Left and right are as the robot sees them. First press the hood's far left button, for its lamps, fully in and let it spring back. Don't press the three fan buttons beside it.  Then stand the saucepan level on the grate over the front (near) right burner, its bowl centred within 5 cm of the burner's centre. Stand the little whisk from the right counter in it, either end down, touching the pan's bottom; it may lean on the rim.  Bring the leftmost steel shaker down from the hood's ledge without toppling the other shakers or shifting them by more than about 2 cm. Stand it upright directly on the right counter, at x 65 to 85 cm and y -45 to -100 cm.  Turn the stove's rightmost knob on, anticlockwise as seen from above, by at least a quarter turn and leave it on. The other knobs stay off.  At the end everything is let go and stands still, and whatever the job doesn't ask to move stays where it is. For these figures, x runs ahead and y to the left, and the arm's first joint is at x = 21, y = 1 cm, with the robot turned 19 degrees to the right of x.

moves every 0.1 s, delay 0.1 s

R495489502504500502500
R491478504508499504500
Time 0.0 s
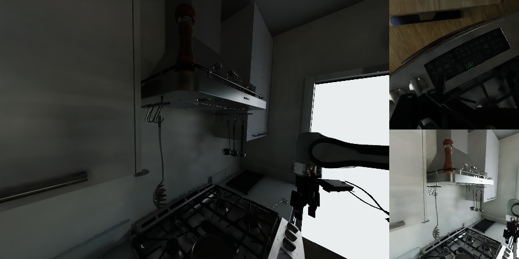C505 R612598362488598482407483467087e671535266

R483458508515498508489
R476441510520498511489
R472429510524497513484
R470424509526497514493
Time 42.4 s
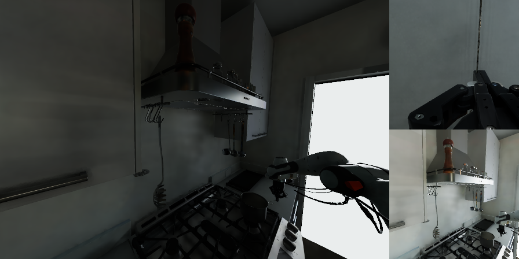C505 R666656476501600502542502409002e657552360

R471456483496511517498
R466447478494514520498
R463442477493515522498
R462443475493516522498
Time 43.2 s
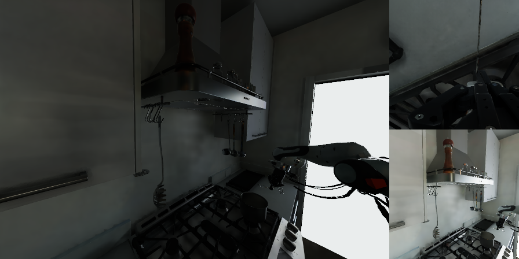C505 R646627469461592503516510402002e659543350

R462452473492515520498
R464459473492512517498
R465466474492510515498
R462474473493508511498
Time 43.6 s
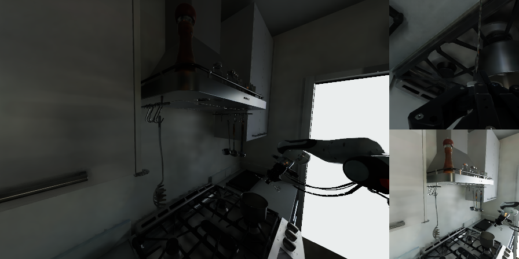C505 R635613464443582506500507400002e659538343

R460479472494507509498
R461484473495506507498
R460489474496505505498
R459493475497504503498
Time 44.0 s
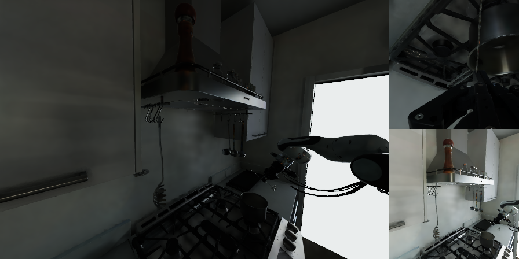C505 R623607458435576506495503400002e657534336

R460496477497504501498
R458498478498503500498
R457498478498503500498
R460499479
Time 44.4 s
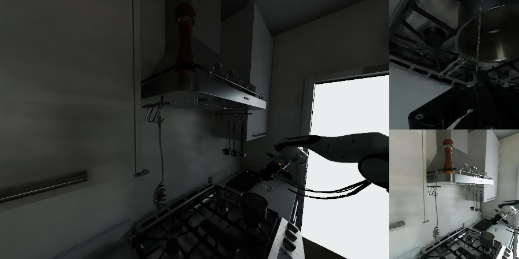C505 R611606452434575506493502400002e654531330

R460499478
R460499478
R462499480
R463507481
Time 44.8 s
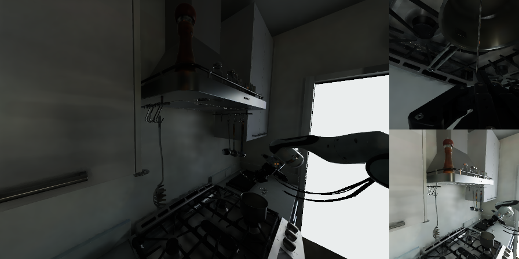C505 R598606446433574506493501400002e650530326

R465516482
R470519484
R481529489
R491536494
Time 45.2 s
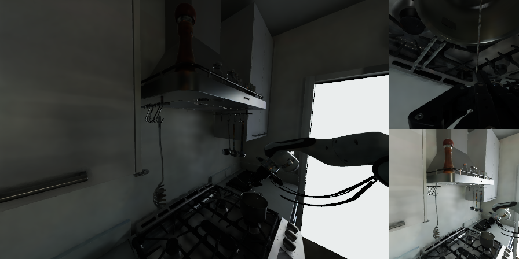C505 R588611441434575506492501400002e648529323

R497538498
R500540501
R499539503
R497535505
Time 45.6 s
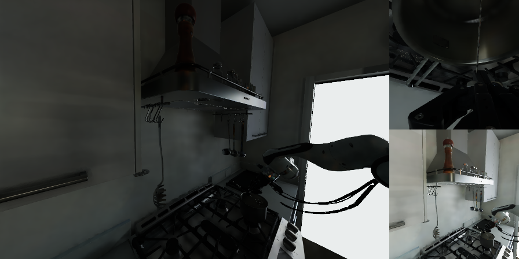C505 R588622439434575507490501400002e648529324

R496529505
R495520506
R494516505
R494512505
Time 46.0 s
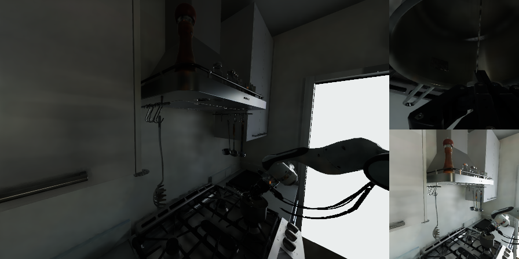C505 R589631439434575507490500400002e648530328

R494511505
R494510505
R494510505
R494511505
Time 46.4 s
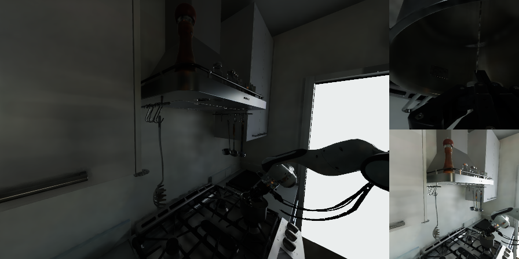C505 R589634439434575507490500400002e648531329

R493511505
R493509505
R493505505
R493502505
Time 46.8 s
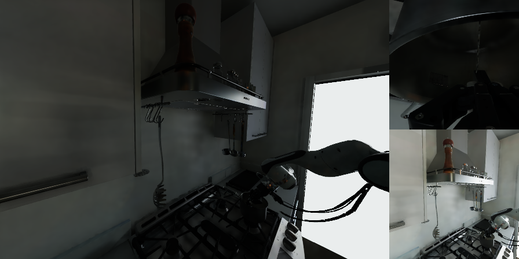C505 R589637439434575507490500400002e648532331

R494502505500499501517
R494502505500499501517
R494502505500499501515
R494501505500499500506
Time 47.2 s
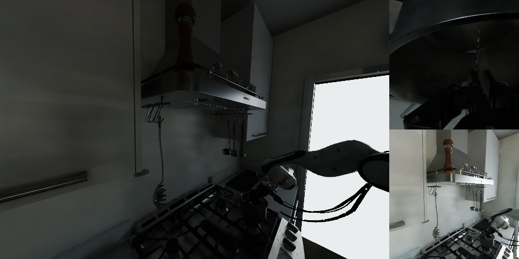C505 R589637438434575507491500400016e648532331

R495500506
R497499506
R500499505
R502499503
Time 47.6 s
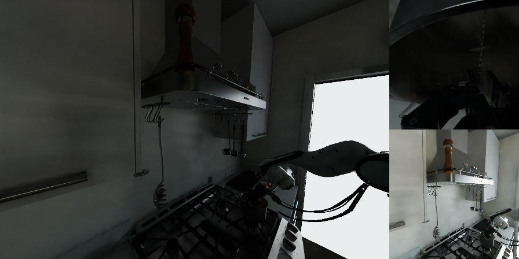C505 R587637439434575506491501400019e647532332

R503500501
R502500499
R501500497
R500500497
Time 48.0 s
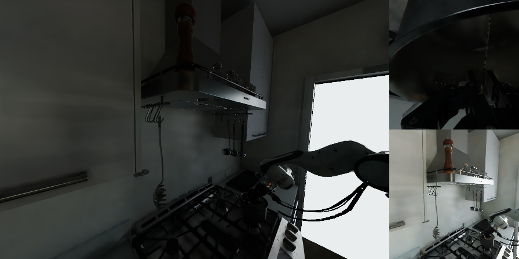C505 R587637441434575507491501400019e648533333

R500500497
R501500497
R502500498
R502500498
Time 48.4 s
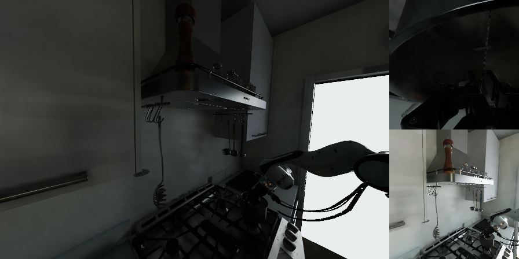C505 R587637440434575507491501400019e647533333

R501499498
R500499498
R500499498
R500499498
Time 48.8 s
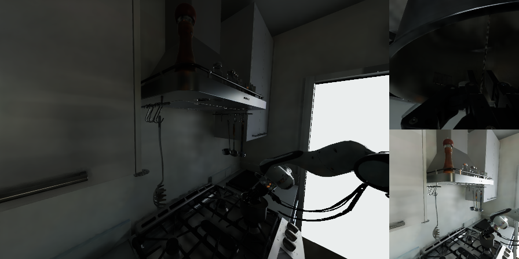C505 R587638440434575506491501400019e648532333

R500499498
R500499498
R500499498
R500499498
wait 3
R509490498
R517481498
R529463496501501501500
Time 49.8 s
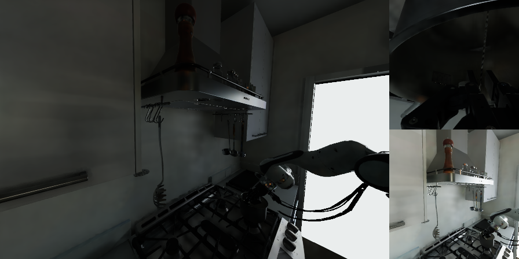C505 R588636440434575506492500400019e648532331

R538448494
R535435489502503503500
R528427484502505505500
R514425478503507507500
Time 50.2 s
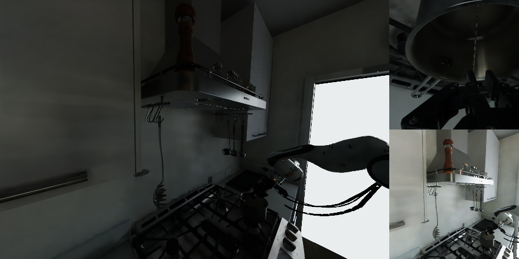C505 R597622439433574507490501400019e649529323

R502426473504508509500
R494426471505509511505
R491427471505509512505
R491427471505510512506
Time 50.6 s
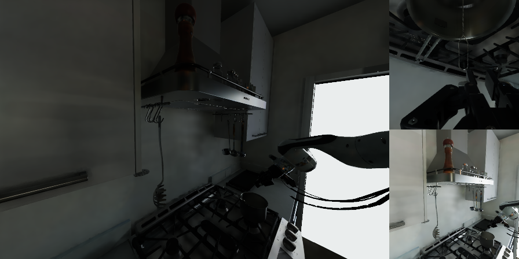C505 R599599433428568514483503401022e649526307

R491427472505510512500
R490427473504510512500
R490427474504510513500
R490426474505509513500
